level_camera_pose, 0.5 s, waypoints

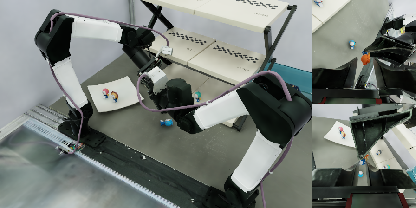R 12 548 679, -41 21 89, 81 -36 46, 21. L -2 536 706, 67 59 -46, 4 -64 -76, 51. Camera 700, 0 65 76, 100 0 0
R503637420459521589581464546021 L499634427567559454504436424051

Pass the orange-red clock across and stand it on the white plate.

R503637420459521589581464546005 L500634426566558453503435424012
